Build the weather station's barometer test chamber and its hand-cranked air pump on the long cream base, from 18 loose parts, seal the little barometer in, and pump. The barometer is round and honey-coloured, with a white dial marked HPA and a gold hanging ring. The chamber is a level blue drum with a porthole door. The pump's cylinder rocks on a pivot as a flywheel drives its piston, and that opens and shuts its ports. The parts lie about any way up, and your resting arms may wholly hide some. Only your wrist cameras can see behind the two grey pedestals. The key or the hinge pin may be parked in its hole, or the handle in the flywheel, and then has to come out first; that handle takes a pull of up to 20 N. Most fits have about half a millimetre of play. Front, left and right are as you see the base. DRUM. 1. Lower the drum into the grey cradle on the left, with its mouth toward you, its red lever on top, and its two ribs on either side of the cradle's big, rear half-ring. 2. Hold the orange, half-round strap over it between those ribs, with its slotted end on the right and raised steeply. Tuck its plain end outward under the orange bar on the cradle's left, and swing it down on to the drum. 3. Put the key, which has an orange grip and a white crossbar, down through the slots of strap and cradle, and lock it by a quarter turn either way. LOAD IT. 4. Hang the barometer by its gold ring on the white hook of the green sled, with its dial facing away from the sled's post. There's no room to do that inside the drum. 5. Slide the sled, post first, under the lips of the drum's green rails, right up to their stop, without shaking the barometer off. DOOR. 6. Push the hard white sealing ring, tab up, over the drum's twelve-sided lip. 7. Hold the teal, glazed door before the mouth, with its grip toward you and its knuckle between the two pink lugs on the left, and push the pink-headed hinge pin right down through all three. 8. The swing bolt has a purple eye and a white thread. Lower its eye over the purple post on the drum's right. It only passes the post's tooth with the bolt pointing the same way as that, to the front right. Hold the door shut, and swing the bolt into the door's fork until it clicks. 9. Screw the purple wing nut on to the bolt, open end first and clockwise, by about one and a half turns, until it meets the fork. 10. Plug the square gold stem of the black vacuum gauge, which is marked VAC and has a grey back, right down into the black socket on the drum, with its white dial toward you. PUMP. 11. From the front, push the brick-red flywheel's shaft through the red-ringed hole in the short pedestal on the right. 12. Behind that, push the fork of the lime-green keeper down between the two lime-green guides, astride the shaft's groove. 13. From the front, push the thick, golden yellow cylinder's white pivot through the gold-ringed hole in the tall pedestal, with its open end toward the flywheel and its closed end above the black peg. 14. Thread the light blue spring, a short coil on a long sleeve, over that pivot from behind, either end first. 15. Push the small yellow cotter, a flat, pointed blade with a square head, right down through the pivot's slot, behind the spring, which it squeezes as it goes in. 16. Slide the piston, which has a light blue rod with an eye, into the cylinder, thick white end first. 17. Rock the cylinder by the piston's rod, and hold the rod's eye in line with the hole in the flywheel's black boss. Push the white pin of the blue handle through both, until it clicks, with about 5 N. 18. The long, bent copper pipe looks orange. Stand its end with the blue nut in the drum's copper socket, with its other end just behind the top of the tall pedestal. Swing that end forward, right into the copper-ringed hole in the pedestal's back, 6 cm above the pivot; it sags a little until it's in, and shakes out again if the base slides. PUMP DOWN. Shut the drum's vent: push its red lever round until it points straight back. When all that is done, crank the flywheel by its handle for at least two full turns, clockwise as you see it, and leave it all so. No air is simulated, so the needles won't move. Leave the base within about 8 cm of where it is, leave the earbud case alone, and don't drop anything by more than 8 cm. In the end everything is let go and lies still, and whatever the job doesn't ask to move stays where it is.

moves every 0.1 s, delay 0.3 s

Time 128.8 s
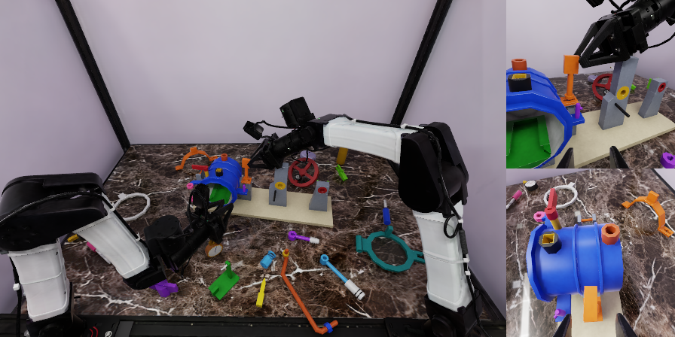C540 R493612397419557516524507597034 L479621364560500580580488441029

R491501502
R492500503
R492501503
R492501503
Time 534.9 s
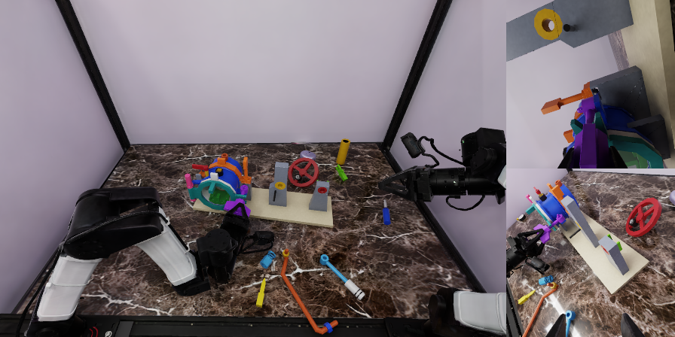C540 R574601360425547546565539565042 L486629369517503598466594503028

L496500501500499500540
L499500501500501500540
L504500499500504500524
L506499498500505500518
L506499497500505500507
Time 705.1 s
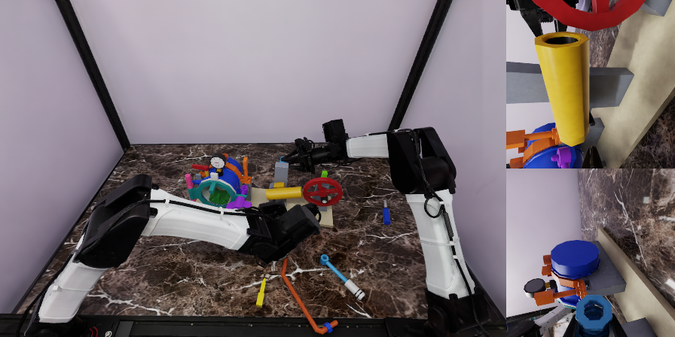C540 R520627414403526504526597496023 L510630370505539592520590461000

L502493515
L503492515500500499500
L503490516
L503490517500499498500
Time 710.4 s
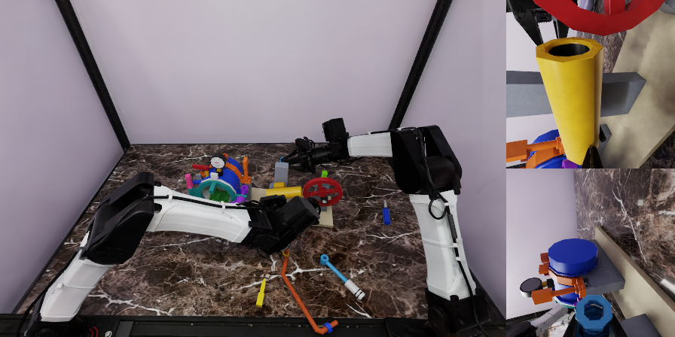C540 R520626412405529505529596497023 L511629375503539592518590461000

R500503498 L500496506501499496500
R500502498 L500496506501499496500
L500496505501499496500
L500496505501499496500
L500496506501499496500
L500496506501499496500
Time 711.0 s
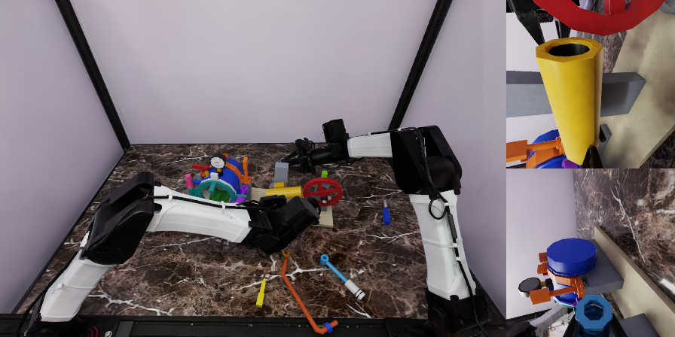C540 R520627412405530505529596496023 L511629375503539592518590461000

L500496506501499496500
L500496506501499496500
L500496506501499496500
L500496506501499496500
L500496505501499496500
L500496505501499496500
L500496505501499496500
L500496506501499496500
R499498500 L500496506501499496500
R499498500 L500496506501499496500
R499498500 L500496506501499496500
R499498500 L500496505501499496500
R500498500 L500496506501499496500
R500498500 L500496506501499496500
R500498500 L500496506501499496500
L500496506501499496500
R500498500 L500496505501499496500
L500496506501499496500
L500496506501499496500
L500496506501499496500
L500496506501499496500
L500496506501499496500
R500498500 L500496506501499496500
R500497500 L500496505501499496500
R501498500 L500496506501499496500
L500496506501499496500
L500496506501499496500
L500496506501499496500
L500496506501499496500
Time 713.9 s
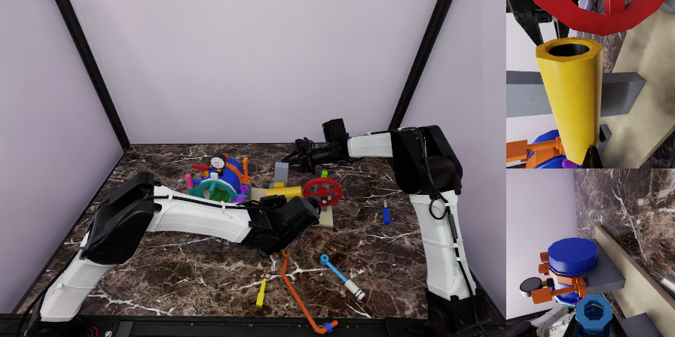C540 R520626412405529505529596496023 L511629375503539592518590461000

L500496505501499496500
L500496506501499496500
L500496506501499496500
L500496506501499496500
L500496505501499496500
L500496506501499496500
L500496506501499496500
L500496505501499496500
R500500499 L500496506501499496500
R500500498 L500496506501499496500
L500496506501499496500
L500496506501499496500
L500496505501499496500
R499498500 L500496506501499496500
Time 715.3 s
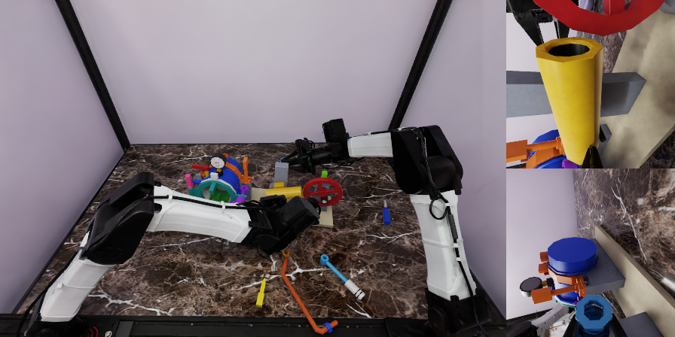C540 R520627411405530505529595495023 L511629375503539592518590461000

R499498500 L500497506501499496500
L500496506501499496500
L500496506501499496500
L500496506501499496500
L500496506501499496500
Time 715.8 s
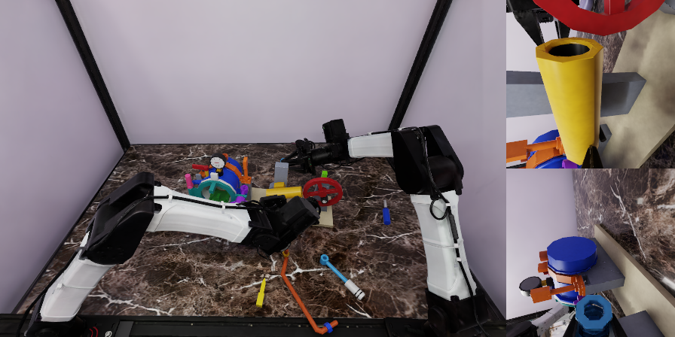C540 R520627411405530505530595495023 L511629375503539592518590461000

L500496505501499496500
L500496506501499496500
L500496506501499496500
L500496506501499496500
R500500499 L500496505501499496500
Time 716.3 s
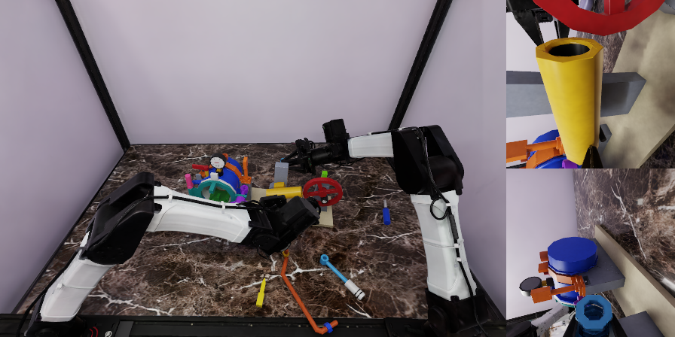C540 R520627411405530505529596496023 L511629375503539592518590461000

R500500498 L500496505501499496500
L500496506501499496500
L500496506501499496500
L500496506501499496500
L500496505501499496500
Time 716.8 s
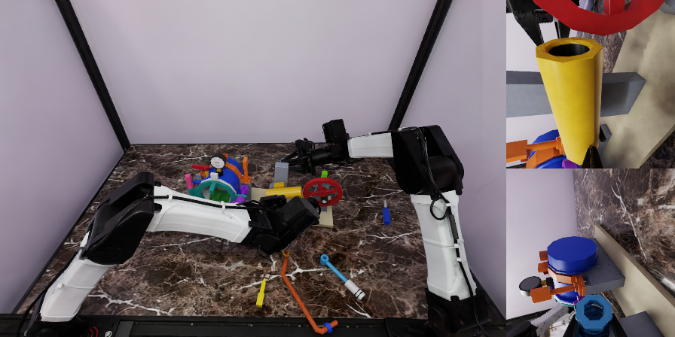C540 R520627411405530505529595496023 L511629375503539592518590461000

L500496505501499496500
L500496505501499496500
L500496506501499496500
L500496506501499496500
L500496506501499496500
L500496505501499496500
L500496506501499496500
L500496506501499496500
L500496505501499496500
R500500499 L500496505501499496500
R499500498 L500496506501499496500
R499500498 L500496506501499496500
R499500498 L500496506501499496500
L500496506501499496500
L500496506501499496500
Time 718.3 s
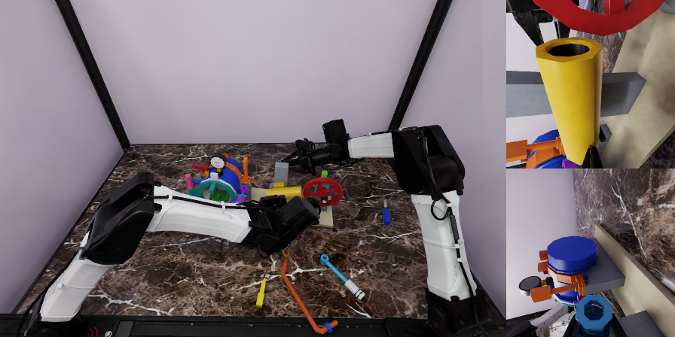C540 R519627410405530506530595496023 L511629375503539592518590461000

L500496506501499496500
L500497505501499496500
L500496506501499496500
L500496505501499496500
L500496506501499496500
L500496506501499496500
L500496505501499496500
L500496506501499496500
L500496506501499496500
R500499498 L500496506501499496500
R499499497501500500490 L500496506501499496500
R499499494 L500496505501499496500
R498499493 L500496505501499496500
R499500494 L500496505501499496500
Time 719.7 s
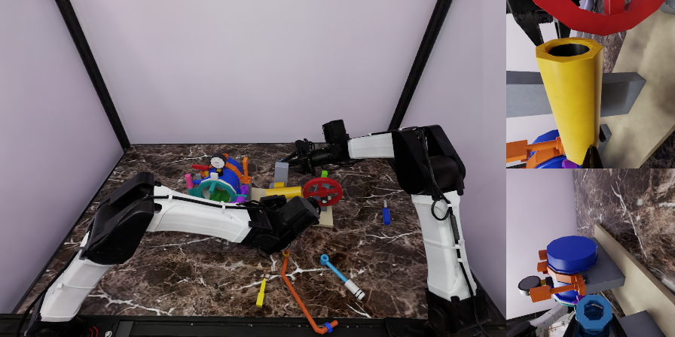C540 R519627410405530505530595496023 L511629375503539592518590461000

R499500495 L500496506501499496500
R499500495 L500496506501499496500
R499500495 L500496506501499496500
R499500495 L500496506501499496500
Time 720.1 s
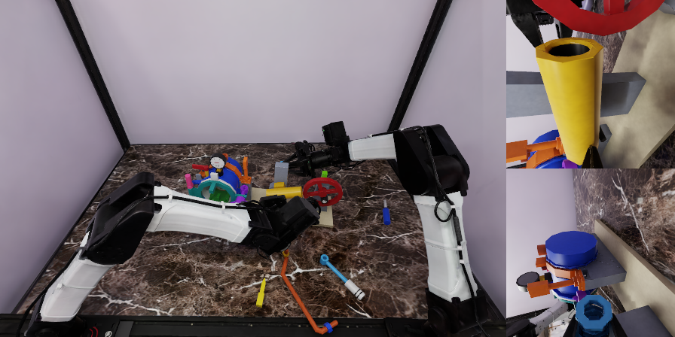C540 R519627406405530505530595496023 L511629375503539592518590461000

R499500495 L500496506501499496500
R499501495 L500496506501499496500
R499501495 L500496506501499496500
R499501495 L500496505501499496500
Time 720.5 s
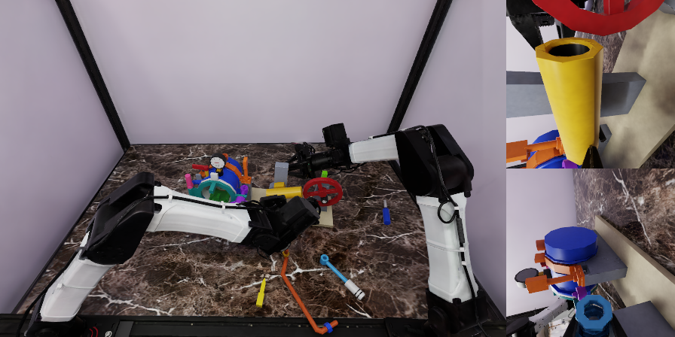C540 R518627404405530505529596496023 L511629375503539592518590461000

R499501495500500499490 L500496506501499496500
R500501498 L500496506501499496500
R500502498 L500496506501499496500
R500502495 L500496506501499496500
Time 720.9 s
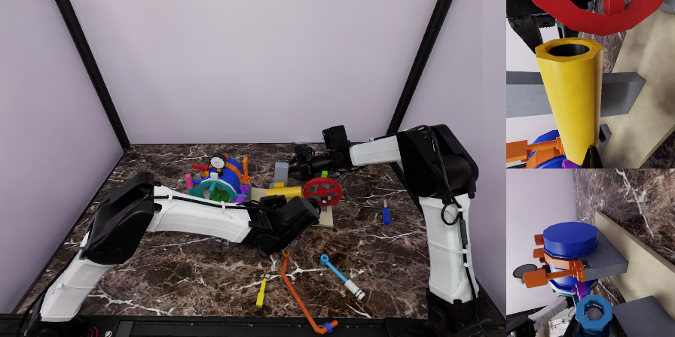C540 R518627401405530504529596496023 L511629375503539592518590461000

R500502495 L500496506501499496500
R500502497 L500496505501499496500
L500496506501499496500
R500502502 L500496506501499496500
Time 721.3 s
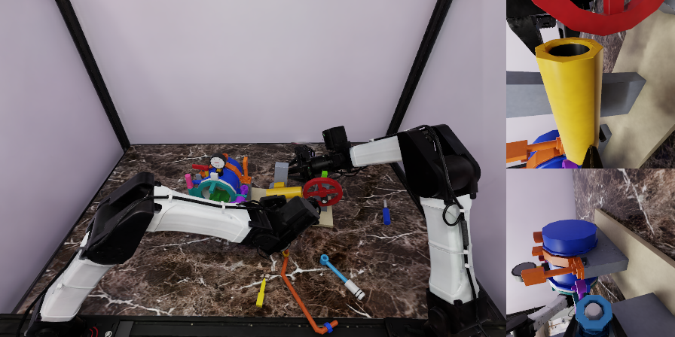C540 R517627400405530504530595496023 L511629375503539592518590461000

R500502502 L500496506501499496500
R501502502 L500496505501499496500
R501502502 L500496505501499496500
R501502502 L500496506501499496500
R501502502 L500496506501499496500
R500502502 L500496506501499496500
R500502501 L500496506501499496500
L500496505501499496500
L500496506501499496500
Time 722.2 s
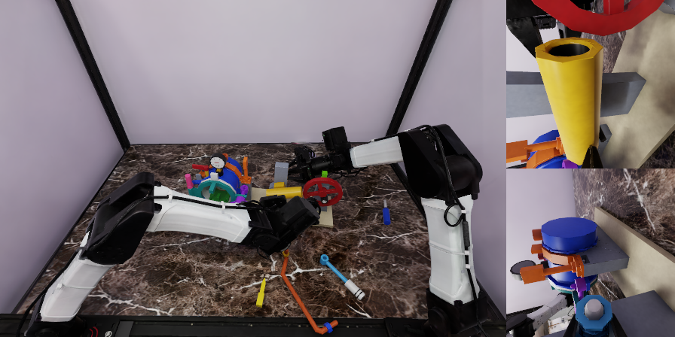C540 R517627400405530504530595497023 L511629375503539592518590461000

L500496506501499496500
L500496505501499496500
L500496506501499496500
L500496506501499496500
R501500500500499502490 L500496506501499496500
R501498499501498504490 L500496505501499496500
R501498498501498504490 L500496506501499496500
R501498496501497505490 L500496506501499496500
R501499495500497505490 L500496506501499496500
R501500494499497505490 L500496506501499496500
R501501493498496505490 L500496505501499496500
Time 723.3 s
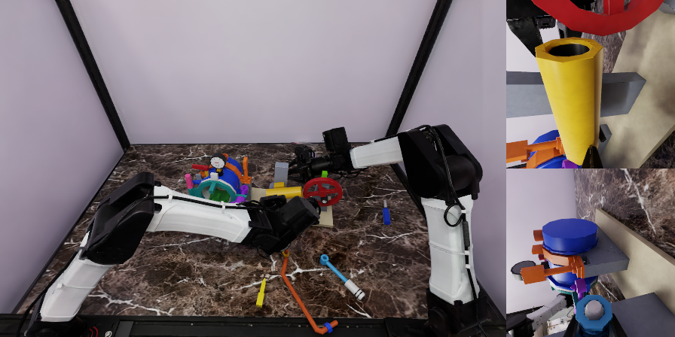C540 R517627400404529505528596498023 L511629375503539592518590461000

R501502492497496504490 L500496506501499496500
R502502493497496503490 L500496506501499496500
R502502495498497503490 L500496506501499496500
R502502496498497502490 L500496506501499496500
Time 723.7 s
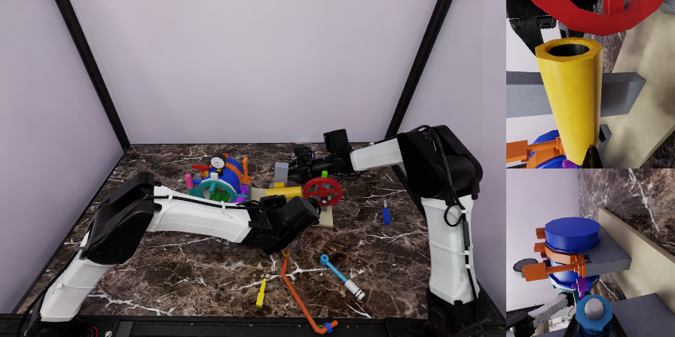C540 R517627399404526504526596498023 L511629375503539592518590461000

R502502496498497502490 L500496506501499496500
R502502496498498502490 L500496506501499496500
R502502496498498502490 L500496506501499496500
R501502496498497502490 L500496506501499496500
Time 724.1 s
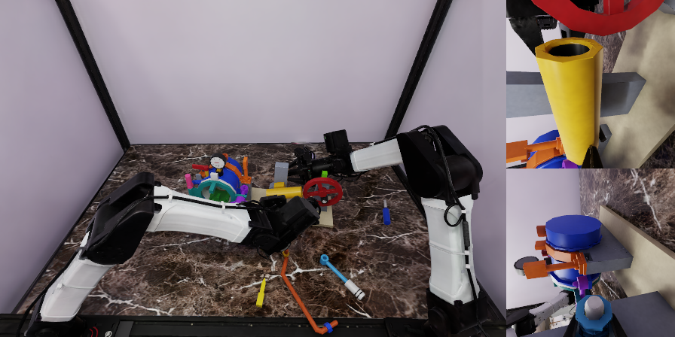C540 R517627399403526504526597499023 L511629375503539592518590461000

R500502496498498502490 L500496506501499496500
R500502496498498502490 L500496506501499496500
R499502496498498502490 L500496506501499496500
R500502496498498501490 L500496505501499496500
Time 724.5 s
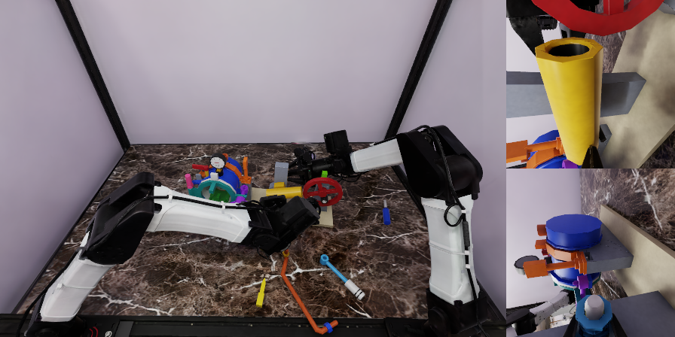C540 R517627398403525503525597499023 L511629375503539592518590461000

R499501496498498501490 L500496505501499496500
R500502497 L500496506501499496500
R500502497 L500496506501499496500
R500501497 L500496506501499496500
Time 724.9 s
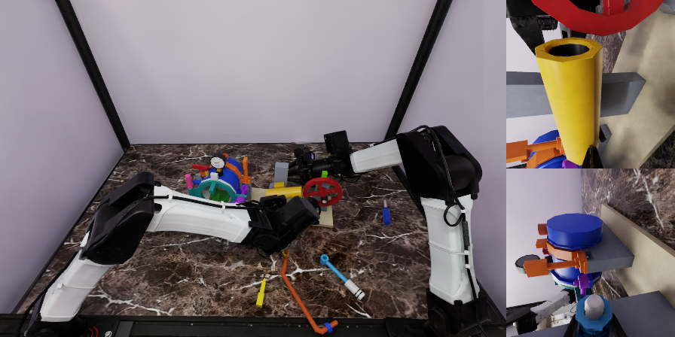C540 R517627398403524503524597499023 L511629375503539592518590461000

R500502497 L500496506501499496500
R500502497 L500496506501499496500
R500501497 L500496506501499496500
R500501497 L500496506501499496500
